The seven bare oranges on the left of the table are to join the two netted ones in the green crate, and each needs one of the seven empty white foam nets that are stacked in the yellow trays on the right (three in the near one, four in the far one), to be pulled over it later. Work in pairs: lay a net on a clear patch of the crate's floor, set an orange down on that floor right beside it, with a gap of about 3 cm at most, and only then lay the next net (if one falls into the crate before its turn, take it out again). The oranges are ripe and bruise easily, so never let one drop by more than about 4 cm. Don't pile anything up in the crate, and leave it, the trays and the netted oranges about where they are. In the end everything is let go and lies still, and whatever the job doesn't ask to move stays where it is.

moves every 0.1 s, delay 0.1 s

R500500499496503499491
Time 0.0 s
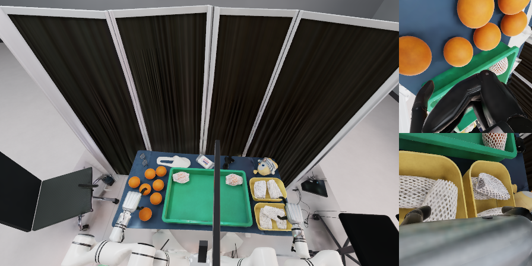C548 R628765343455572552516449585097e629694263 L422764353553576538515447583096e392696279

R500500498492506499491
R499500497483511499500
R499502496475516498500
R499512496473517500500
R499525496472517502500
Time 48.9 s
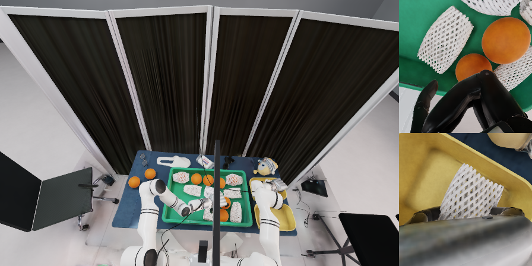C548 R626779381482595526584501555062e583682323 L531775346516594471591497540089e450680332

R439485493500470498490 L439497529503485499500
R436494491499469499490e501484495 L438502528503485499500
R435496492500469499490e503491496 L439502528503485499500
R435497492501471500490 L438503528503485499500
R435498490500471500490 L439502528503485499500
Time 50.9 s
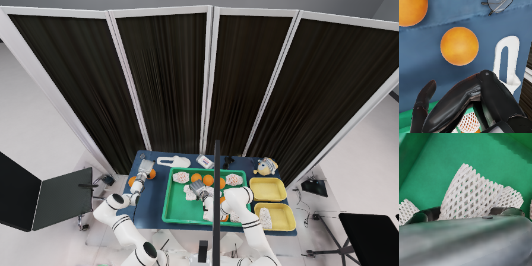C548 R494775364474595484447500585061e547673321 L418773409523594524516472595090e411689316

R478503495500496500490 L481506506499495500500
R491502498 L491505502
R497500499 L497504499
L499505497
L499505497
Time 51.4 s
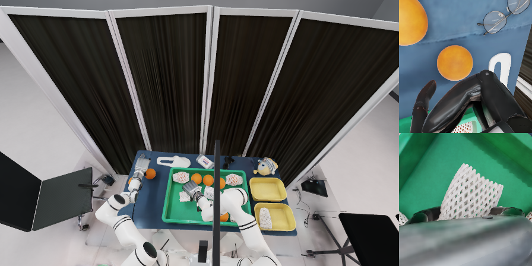C548 R489776363475595483444500583061e543674320 L413773411521594525513472595090e411691317

L499505497
L499505497
L499503498
L499502499
hold
hold
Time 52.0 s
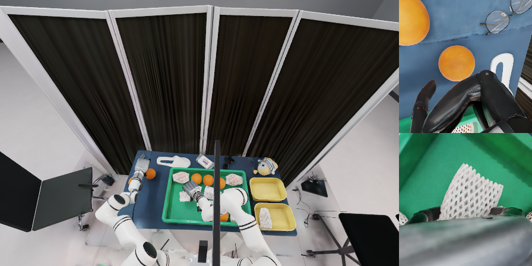C548 R489776363475595483444500583061e543674320 L413774411521595524512473595090e411691317

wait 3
R492501499500498500490 L500504500496500501500
R484501497500496500490 L500508501492500501500
R469512495500494501490 L501521503491500502500
R459524493500492501490 L500535503492500502500
R468536491499492500490 L504537500495501500500
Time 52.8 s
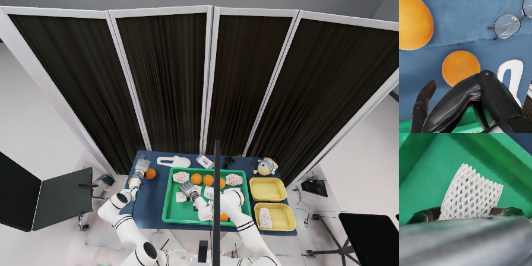C548 R478781362475595481439499579061e539680320 L412783411519597514511484598090e414694318

R480541493500495499490 L504528500
R492534496 L501518499499500501491
R497524496 L501512499499500501491
R499513501 L501505500500500500463
R500509500 L501501500500501500465
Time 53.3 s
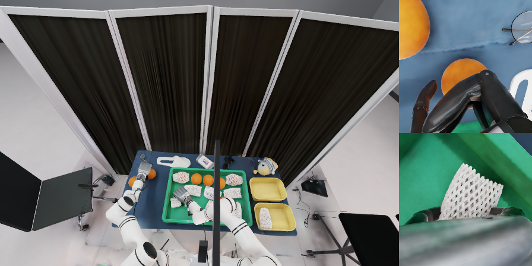C548 R473795361477595480435500576061e534694318 L413791411519597512512486598073e417702319

R500503500500499500526 L501500500500501500481
R500500501500499500526 L501500500500500500481
R500499501500500500518 L500497500500500500481
R500499501500500500505 L501493500
R500492501 L500487501
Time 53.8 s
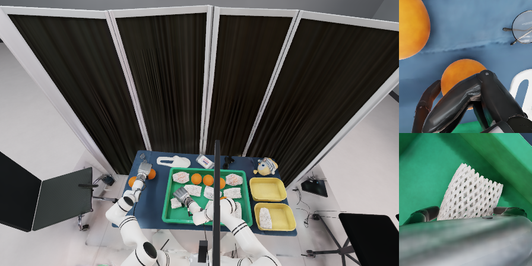C548 R473796361477595480435500576075e535693318 L413791410519598511512487598073e416700319

R500486501 L500481503
R506470502500503501500 L501470504
R513459503500505501500 L502463504
R531457511501509501517 L504455504502498500490
R548463514501513501517 L506452503502497500490
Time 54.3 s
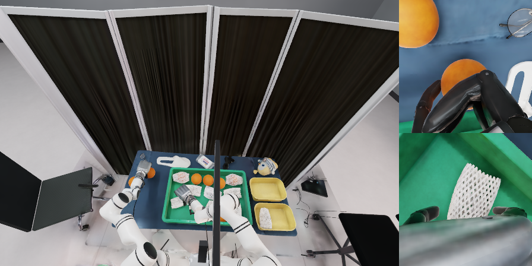C548 R480782361475595480440501580083e539683320 L414780409518598510512488599073e415688319

R560478518501516501509 L513453499503496499490
R563489521501517501500 L516454496503495500490
R565497519500517500500 L526467491502492500490
R565498518500517500500e536499510 L532477489502490500490
R566499514500518500500e536501509 L539489485501489499490
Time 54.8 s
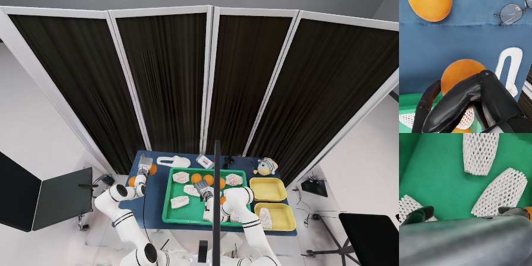C548 R512777368470595489466500594089e552674323 L424764403517598513500487599073e421671322

R567499511500520501500 L538492484502488499490
R567499504500521501500 L539496483501489499490
R568499500500523500500 L540497483501489500490
R567500493500525500500 L536497486501491500490
R566499488501527500500 L532498487501492500490
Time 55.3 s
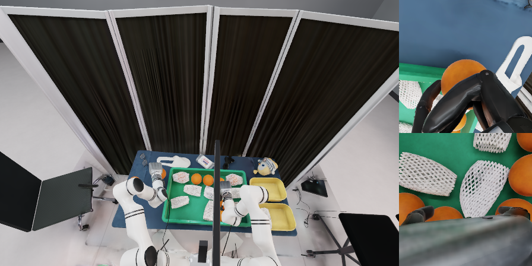C548 R546776367466594501505500600089e566675325 L442763394515598516479487597073e436669328

R564500481501528500500 L524497490501493501490
R562500477500528500500 L521497493501495501490
R560501472500529500500e522513501 L514497496
R559499470500530500500e524514500 L509497498501498500490
R558500466500530500500 L504497500
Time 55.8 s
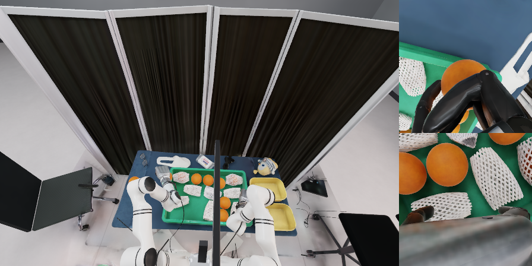C548 R577777353471594519555500584089e576680325 L450763389513598518471487595073e445672331

R558500466500530500500 L503497502
R557500465500530500500 L501496503
R557499466501531500500 L501496503
R550500471500526500500 L501496503
R544500477500522500500 L501496502
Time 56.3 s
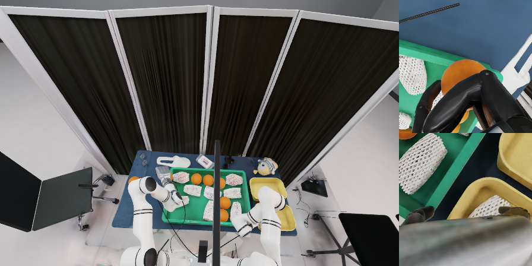C548 R605777335484594531589500545089e587683322 L450763389513598518470487595073e446672331

R530500486501516500500 L500497502
R520500492501510500500 L500498501
R508500498501505501500e510500495
R503499500e507501497
hold
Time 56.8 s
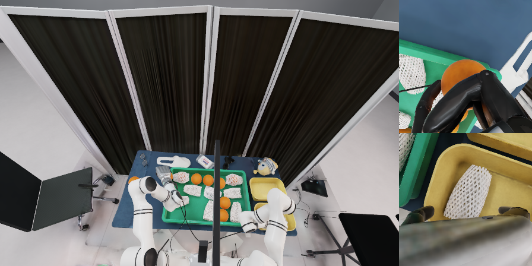C548 R614777330489594534595501530089e594682319 L450762389513597518470486594073e446671331

hold
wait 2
R501502507 L503492499
R501505512 L505485498499499500490
R499521513 L522493489495492498490
R499535513500501500500 L539506480491486496490
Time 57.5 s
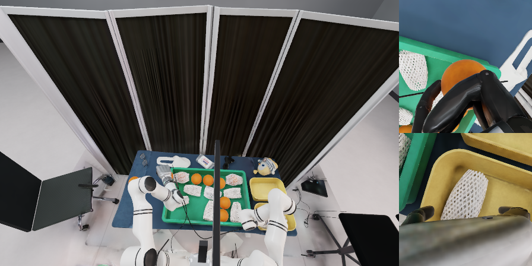C548 R615780335490593535596499529089e594685319 L453758388512598517465488593073e449672331

R498538507 L541536481491489495490
R498534503 L528558485494492496490
R499526499 L513564487495495498490
R499518498 L506559491497498499490
R500511499500500500492 L501542496
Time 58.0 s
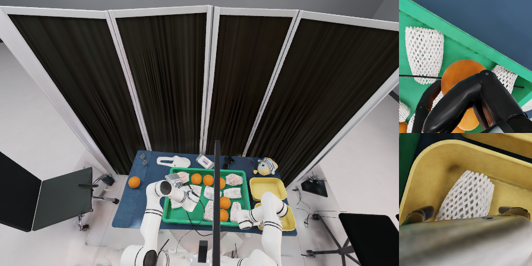C548 R615794337490593534596500529089e592697321 L466781382516598510454499589073e462685333

R499508500500500500492 L501529496
R499504500500500500460 L500517498
R499502500500500501460 L500513498
R500501500500500501460 L499507498499500500517
R500500500500500500460 L499502499499500500517
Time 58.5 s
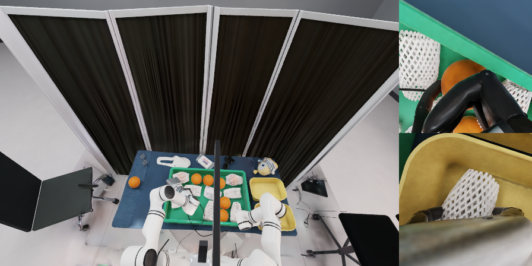C548 R615796337490593535596500528061e592698321 L466789381516598509454499589073e463694332

R499494499500500500460 L499498499500500500510
R499487499500499500460 L499495498
R496469503500497500490 L498491498
R492455504500495500490 L497486499
R476451515501485500490e500463499 L489480500500501499500
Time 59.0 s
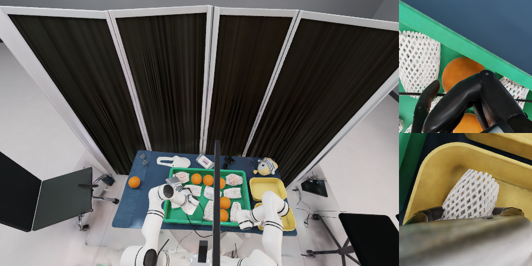C548 R613785337488594533595500532061e591691321 L465784381515598509454499589079e460690333

R462454522501477500490e494465499 L481476501500503499500
R450471532502471500490 L467479504502504499500
R445486537501469500490 L460484504503505498500
R439497536500466501490 L455492502502506499514
R439499535501465501490 L455496503501506499514
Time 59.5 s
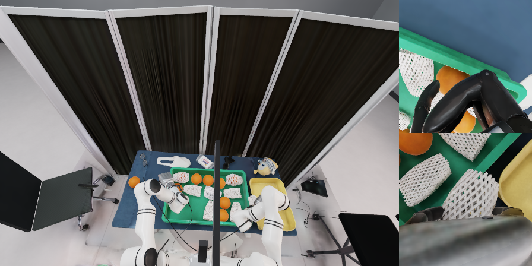C548 R588773353474594523566500575060e587678322 L450774384518598512463495593085e445680332

R439500528500464500490 L454500502501506498508
R440500523500463501490 L453501503502506498500
R443499516500462501490e507491496 L453503501502506498500
R447499509500462500490 L454504501501506498500
R450500502500463501490 L453504501501506498500
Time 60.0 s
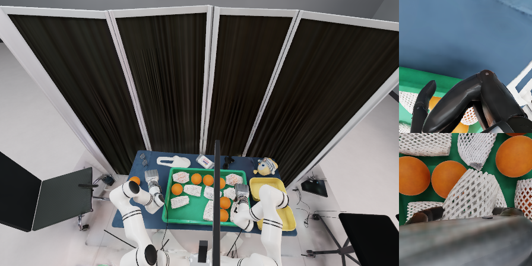C548 R559773364465594501504500600060e586674321 L429774388524596514474492596090e424676325

R453500497500463501490 L452503502502506498500
R456500492500463500490 L451503501501506499500
R458500489500462499490 L451504500501506499500
R460501485500462499490 L452503501501506499500
R461501482500462499490 L452504500500506499500
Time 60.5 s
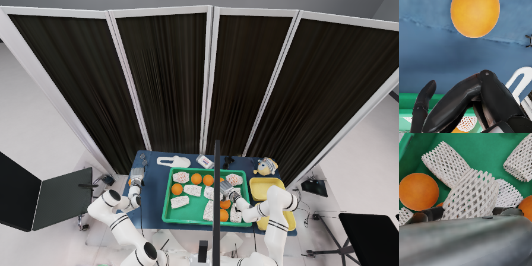C548 R535772362470593479441499580060e592671318 L407773392530594516486488598090e409677314

R462502480500462499490 L457504500500506499500
R465501482501464499490 L460505498500505500500
R481504488502476497490 L478507496
R483506488503477497490 L483507496499502501500
R476505486502474499490 L484505499500502499500
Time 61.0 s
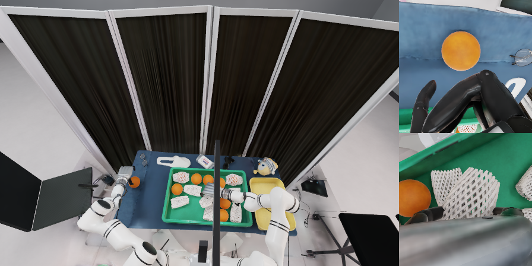C548 R519773354484592465409500542060e592674319 L392773394534593516494485599090e402682306

R479504488503478499490 L482505498499501501500
R486504491502485499490 L489507497498501500500
R494503497500494499490 L495506497
R497501498 L496506495
L498505496
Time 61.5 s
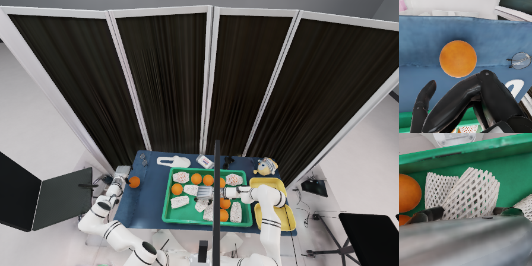C548 R513774351492593465402500521060e583676323 L387773395533593515496485599090e401684306

L498505496
L498505496
L498505496
L499503498
hold
